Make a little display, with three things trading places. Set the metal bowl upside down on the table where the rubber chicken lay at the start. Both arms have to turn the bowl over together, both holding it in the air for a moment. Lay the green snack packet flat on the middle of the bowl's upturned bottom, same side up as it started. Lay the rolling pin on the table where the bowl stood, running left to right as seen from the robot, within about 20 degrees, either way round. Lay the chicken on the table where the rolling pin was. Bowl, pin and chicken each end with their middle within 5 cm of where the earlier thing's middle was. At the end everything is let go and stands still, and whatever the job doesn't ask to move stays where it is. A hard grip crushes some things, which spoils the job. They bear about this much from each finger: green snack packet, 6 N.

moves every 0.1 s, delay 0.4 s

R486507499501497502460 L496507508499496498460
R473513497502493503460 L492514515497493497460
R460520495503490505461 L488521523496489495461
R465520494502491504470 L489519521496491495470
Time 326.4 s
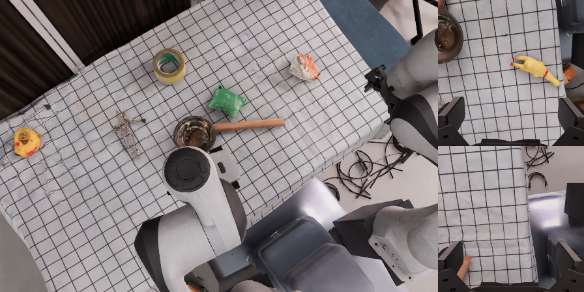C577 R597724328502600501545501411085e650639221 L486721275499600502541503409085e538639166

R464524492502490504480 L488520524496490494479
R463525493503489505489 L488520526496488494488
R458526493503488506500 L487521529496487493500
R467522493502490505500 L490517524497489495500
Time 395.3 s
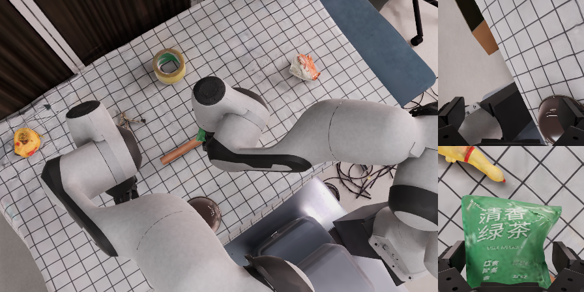C577 R495770321503600499471500404079e587649277 L445741261515581443498557582085e507634218

R492498452501492503500
R492498452501492503500
R492498452501492503500
R492498452500493503500
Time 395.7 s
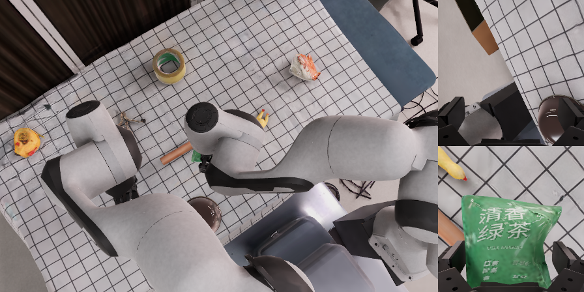C577 R492770306503600499479500402079e587648273 L445741261515581443498557582085e507634218

R492499452500492503500
R492499452500492503500
R492500454501492503500
R491506455501493503500
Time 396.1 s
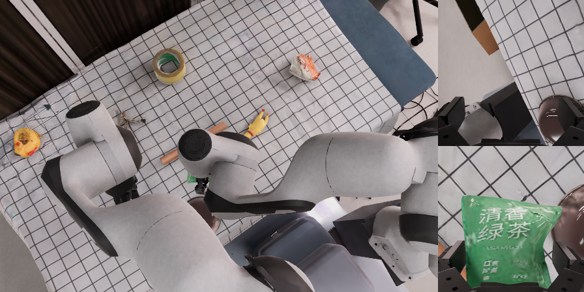C577 R488770292503600499487500401079e587647269 L445741261515581443498558582085e507634218

R492512458500493503500
R492517463500494502500
R493517474500496502500
R494521484500497502500
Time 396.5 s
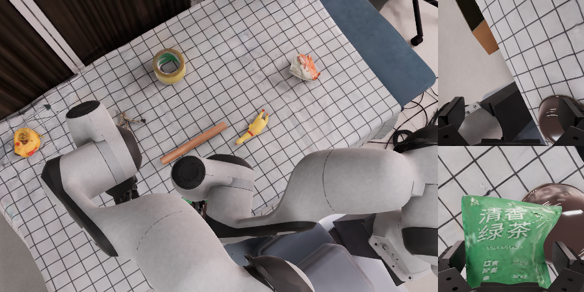C577 R485770278502600500495500400079e585647265 L445741261515581443498558582085e507634218

R494522491499498503500
R494522495499499503500
R494521495499499503500
R495518495
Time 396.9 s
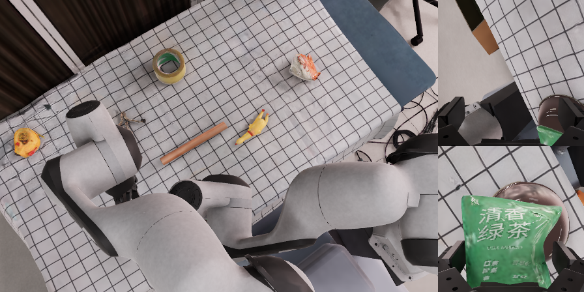C577 R484773267503600501501501400079e584648262 L445741261515581443498557582085e507634218

R494516495
R494514494
R494513494
R494513494
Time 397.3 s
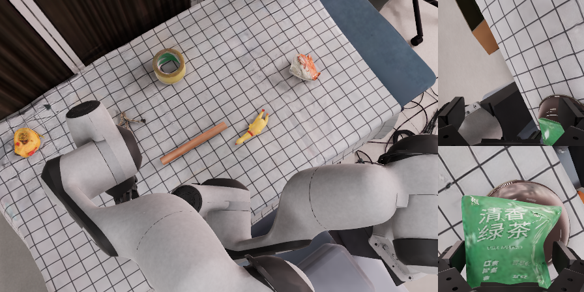C577 R484778266503600500502500400079e581650263 L445741261515581443498557582085e507634218

R494511495
R494508496
R494506497
R494504497
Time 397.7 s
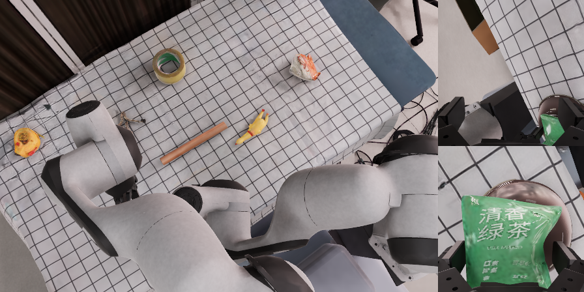C577 R484781266502600500502500400079e580652263 L445741261515581443498557582085e507634218

R494504497
R496504497
R498503497
R499502498
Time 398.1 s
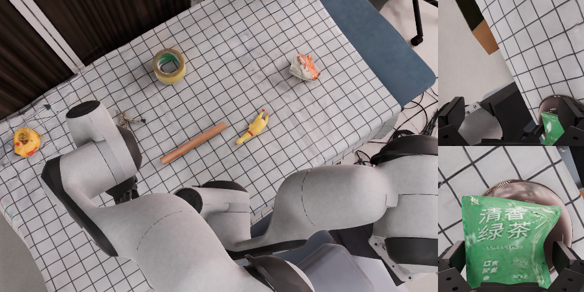C577 R484782265503600500502500400079e579652263 L445741261515581443498557582085e507634218

hold
hold
hold
hold
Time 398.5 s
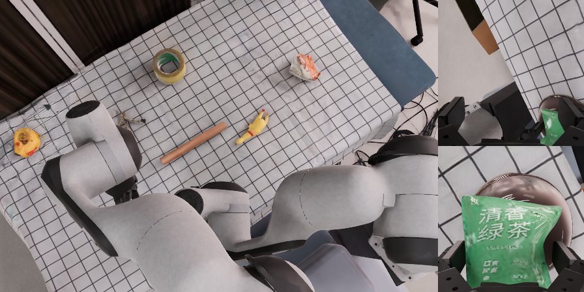C577 R482783265500600500503500400079e579653263 L445741261515581443498557582085e507634218

hold
hold
hold
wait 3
R501499500500499500506
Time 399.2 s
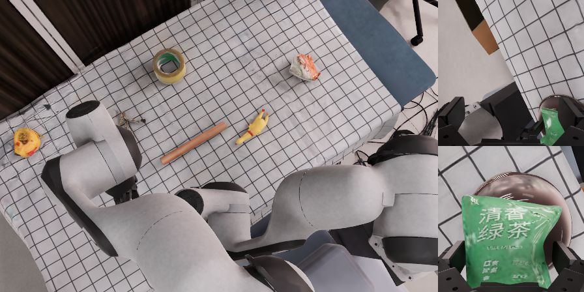C577 R482784264500600500503500400079e578653263 L445741261515581443498557582085e507634218

R501499500500499500506
hold
hold
hold
hold
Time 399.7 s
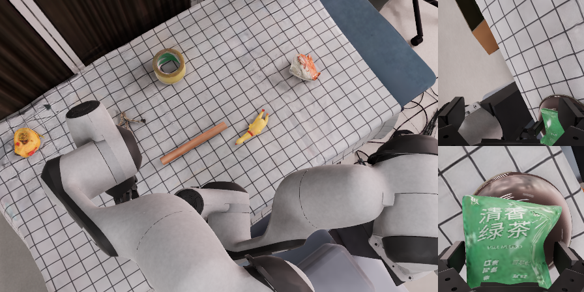C577 R482783264500600500503500400083e578653263 L445741261515581443498557582085e507634218

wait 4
R501494500
R501489500
R501485500
R502482500
R504467499
R506452499
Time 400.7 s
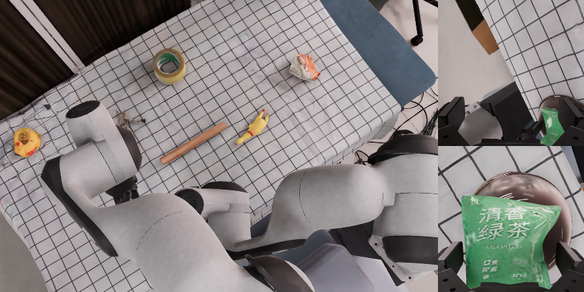C577 R482783264500600500503500400085e579653263 L445741261515581443498557582085e507634218

R506438499
R505430498
R504447497
R504468496498501498500
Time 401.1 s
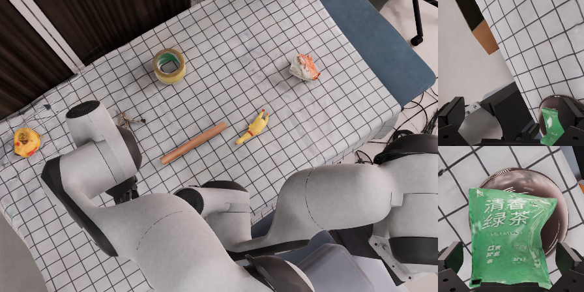C577 R481777265498600500504501400085e581650263 L445741261515581443498557582085e507634218

R503489495497501498500
R503501495497501497500
R502505495497501497500
R502505495497501497500
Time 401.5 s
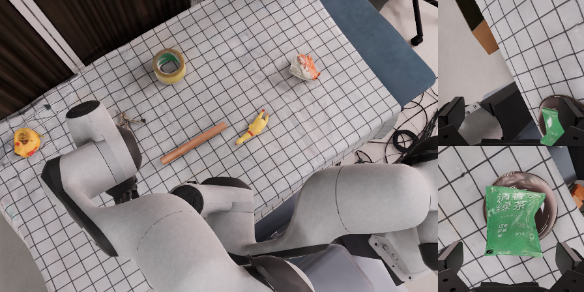C577 R481759266498600502504502400085e589644261 L445741261515581443498557582085e507634218

R500504496497501498500
R498503498
R497501499
R496500500
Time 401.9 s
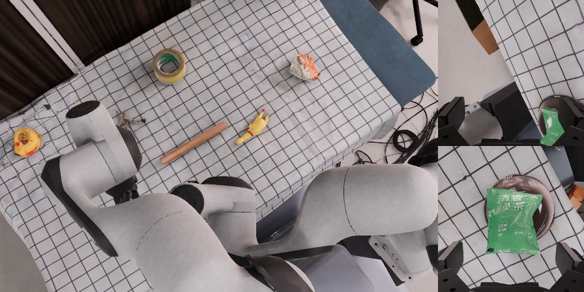C577 R482757265499600502503502400085e591643261 L445741261515581443498557582085e507634218

R496499501
R497499501
hold
hold
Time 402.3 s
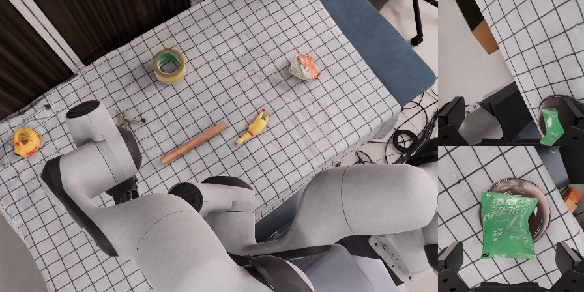C577 R483759264500600500503500400085e590644261 L445741261515581443498557582085e507634218

hold
hold
hold
hold
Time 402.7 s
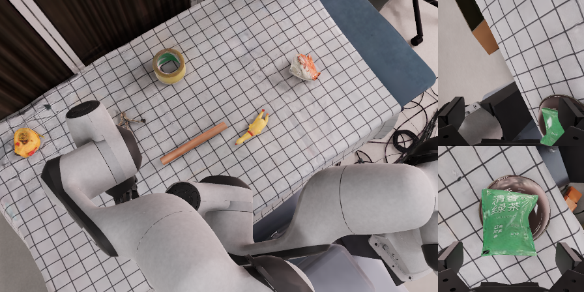C577 R482758264500600499503499400085e589644261 L445741261515581443498557582085e507634218

hold
hold
hold
hold
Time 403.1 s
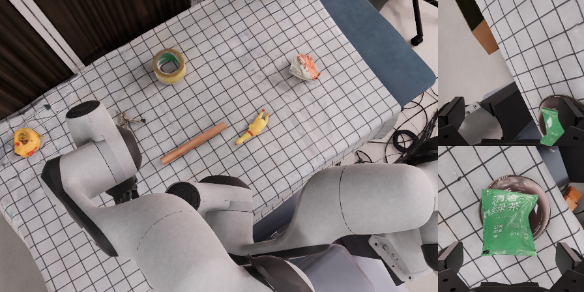C577 R482758264500600499503499400085e589644261 L445741261515581443498557582085e507634218

hold
hold
hold
hold
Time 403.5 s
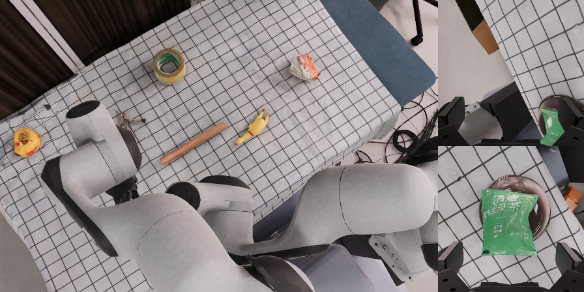C577 R482758264500600499503499400085e589644261 L445741261515581443498557582085e507634218

done
